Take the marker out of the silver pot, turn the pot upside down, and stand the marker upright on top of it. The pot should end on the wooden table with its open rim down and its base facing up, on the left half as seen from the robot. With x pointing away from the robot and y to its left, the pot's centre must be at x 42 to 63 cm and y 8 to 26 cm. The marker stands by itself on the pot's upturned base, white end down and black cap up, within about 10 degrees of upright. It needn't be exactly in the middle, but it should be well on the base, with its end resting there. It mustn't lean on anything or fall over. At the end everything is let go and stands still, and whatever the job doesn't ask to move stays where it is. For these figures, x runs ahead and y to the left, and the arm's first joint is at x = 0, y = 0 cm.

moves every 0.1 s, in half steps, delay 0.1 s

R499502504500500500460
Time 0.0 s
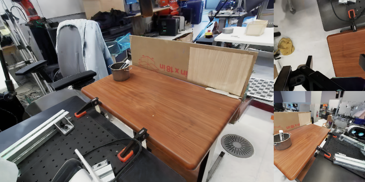C532 R509504318507597476450525583087e399409284

R497502510500500500460
R492510532502504499461
R485518554504506501471
R475530593506512500480
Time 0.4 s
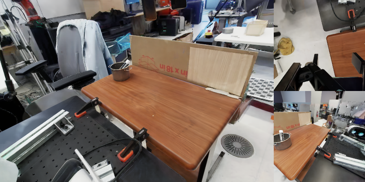C532 R508505320507597476451525583056e400408285

R469540623509514501490
R465548650511518500500
R464552663513520500500
R466552671513522500500
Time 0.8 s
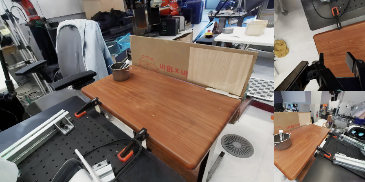C532 R502511339505598480456521587046e405408289

R468552674513522500500
R468554676513522502500
R469554678513524502500
R469554678513524502500
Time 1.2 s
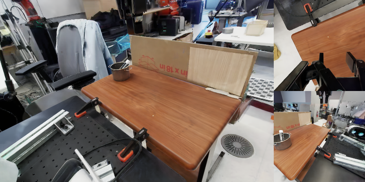C532 R495519364504599485464516592046e413408297

R470556680513524502500
R468556681514524504500
R466556681514524504500
R469554678512522504500
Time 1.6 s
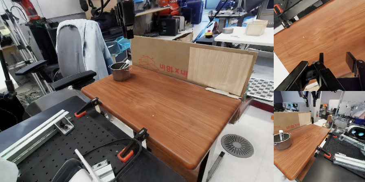C532 R488527388503600491473510596046e422411308

R470554674512522504500
R472550662511520502500
R476546650511520502500
R484540631509518501500
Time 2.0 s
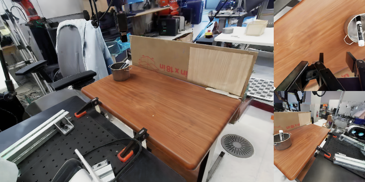C532 R482535411500600496482504598046e431416319

R489534614506514500500
R496526591506512498500
R499520575504510499500
R504524554504508499500
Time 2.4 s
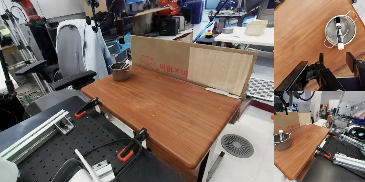C532 R479540425499600499487501599046e436421327

R506530540503506497500
R507540527
R507546519
R507538514
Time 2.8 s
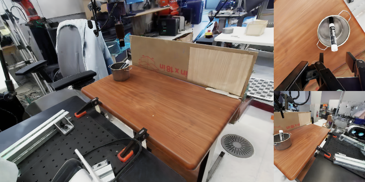C532 R478545428499600500489500599046e438424331

R508526512
R508512510
R510504509
R510500509
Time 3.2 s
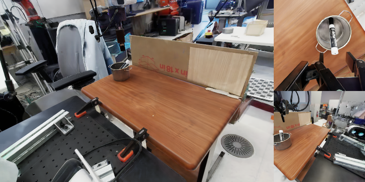C532 R478548428499600500489500599046e439425332

R510498509
R510500509
R510500509
R507500508
R505502507
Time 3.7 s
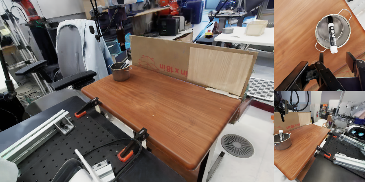C532 R479548429500600500490500599046e439426332

R503502503
hold
hold
hold
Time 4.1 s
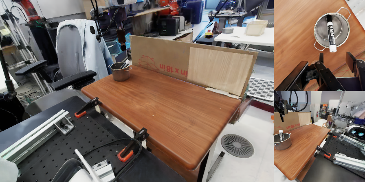C532 R479548430501600500490500600046e439426333

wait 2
R500508500
R501518502
R504536505500498500500
R507554508500496500500
R510564509
R510570511499496503500
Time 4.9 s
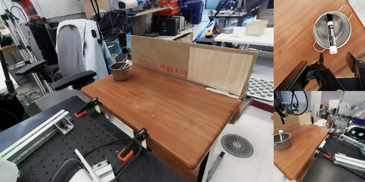C532 R480554430501600500489500599046e441429335

R510564509
R508556510
R505542509
R503532508
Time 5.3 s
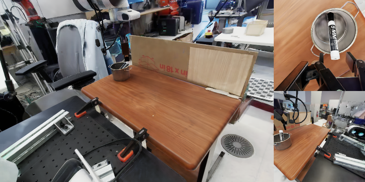C532 R481564431500600500488500599046e444433339

R502518506
R501510504
hold
hold
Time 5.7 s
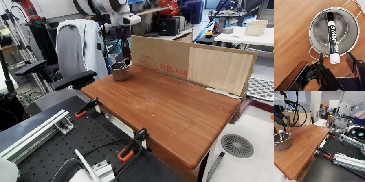C532 R481566431500600500488500599046e445435340

R499498498
R496498495
R496498495500498500460
R496498495500498500460
R498498494500498500460
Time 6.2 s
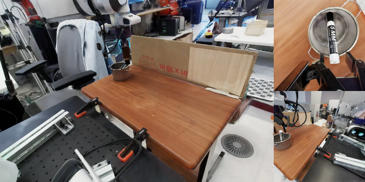C532 R481566432500600500488500599035e445435340

R498498494500498500465
R498498494500498500475
R498498494500498500484
R498498494500498500484
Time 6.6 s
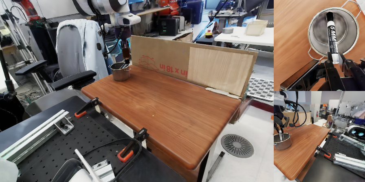C532 R481566432500600500488500599016e445435340

R498498494500498500484
R498498494
R498498494
R498498494
R498498494
R498498494
R499498496
R501498497
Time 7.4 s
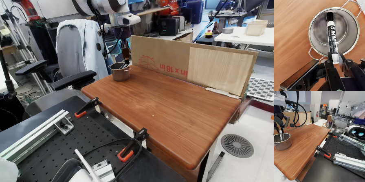C532 R480566431500600500487500599016e445435340

R502500499
hold
R501500502
hold
R503486501
R507472502
R511442502
R515418501
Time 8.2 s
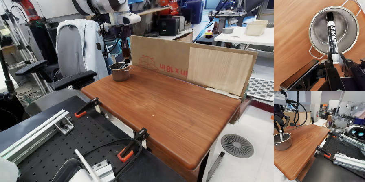C532 R482564431501600501486499599016e444433339

R514396497499502503490
R512384498498504505490
R494406483501516516490
R481432469505530528490
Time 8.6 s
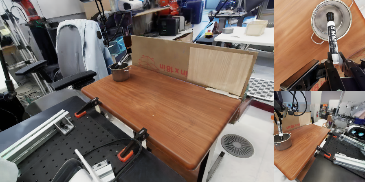C532 R485549431502600502489498599016e442428334

R457488443510546541490
R441532421513560550490
R428564409515568556490
R423578408520572557490
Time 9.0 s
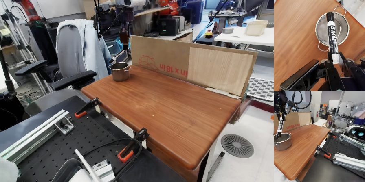C532 R480550422481598511517493598016e442424327

R424582410521574554490
R425580412521574554490
R430570421519568548490
R435560429516564545490
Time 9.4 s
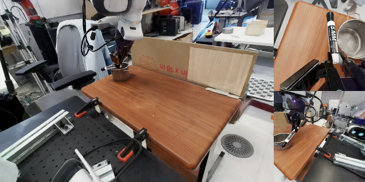C532 R470564407462587532555493583016e446423321

R450548454513550536490
R461540473512538528490
R476538498508524518490
R484536514507514513490
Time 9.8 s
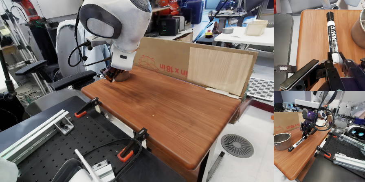C532 R464571397458579544572499569016e450424317

R491538524505508507490
R494540532506506504490
R497538535506504504490
R500536536506504506490
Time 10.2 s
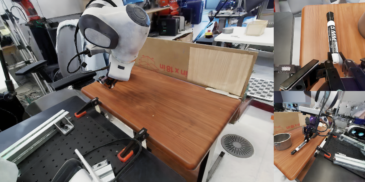C532 R462577395458579545573500568016e454427318

R503528539506504506490
R505522539508506504490
R507514538508506504490
R504508537508504504490
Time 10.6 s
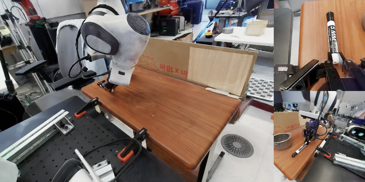C532 R462581395458579545573500568016e457430319

R504502537506504504490
R504500535506504504490
R504500535506504504490
R504500535506504504490
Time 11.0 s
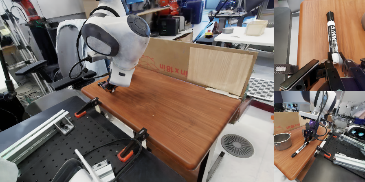C532 R462582396458579545573500568016e458431320

R502500531506504504490
R501502521503504503490
R501502510
hold
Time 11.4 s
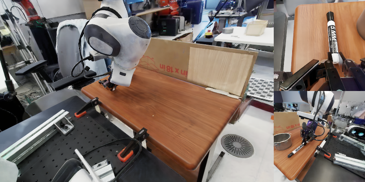C532 R462582400457577548575500567016e460432320

hold
hold
R499498498
R499498496
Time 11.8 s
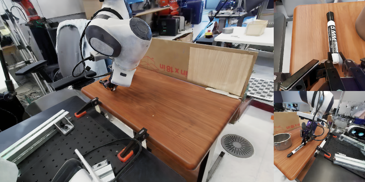C532 R463582400458577548575500566016e460433320

R499498496
R499498496
R499498496
R499498496
R497498497
R497498497
R497498497
R497498497
R499498496
R499496498
R499496498
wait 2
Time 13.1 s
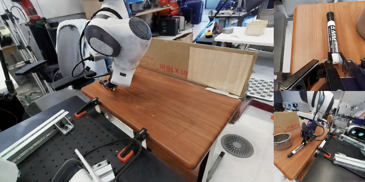C532 R463582400458577548575500566016e460433320

hold
R501500502500500500525
R501502502500500500525
R501490502500500500525
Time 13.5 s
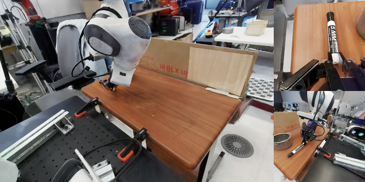C532 R463582399458577548575500566023e459432320

R499478503500500500517
R499454504501504502507
R498432505501510502500
R496420512501532504540
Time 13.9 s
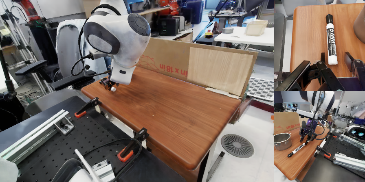C532 R463578400460577549575498566040e456429319

R493416517504552505540
R494434519504570505540
R499458515505572502533
R500480506503556501525
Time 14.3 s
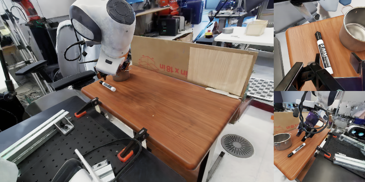C532 R462567405476575562592498538068e449423317

R506490511503554503516
R510494511503542501507
R512494521504548501500
R512494523504540501500
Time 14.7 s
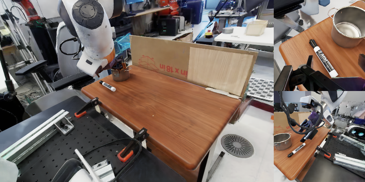C532 R461566405492574567599499513085e445421318

R515492531504552499500
R519488536506564498500
R521488537506568498500
R522484539507562502500e342488587
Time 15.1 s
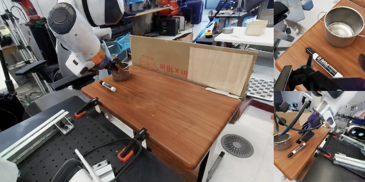C532 R461567407510574567599500485085e440421322

R519482536508548497500e310494592
R520480544510542499500e290506597
R520478550512540498500e272522599
R523480553514534497500e289528588
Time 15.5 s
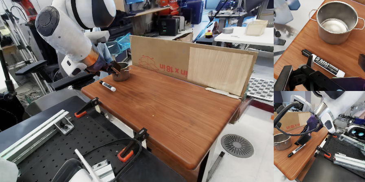C532 R461569407518575563596499473085e429420329

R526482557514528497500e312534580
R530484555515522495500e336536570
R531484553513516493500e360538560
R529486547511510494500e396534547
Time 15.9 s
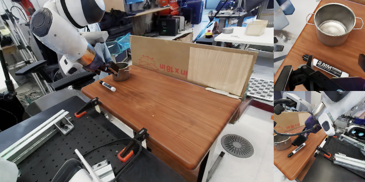C532 R461568410525574563593501462085e412422336

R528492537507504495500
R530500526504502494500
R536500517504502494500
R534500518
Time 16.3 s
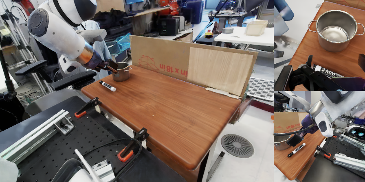C532 R461567412527572563592500460085e403424339

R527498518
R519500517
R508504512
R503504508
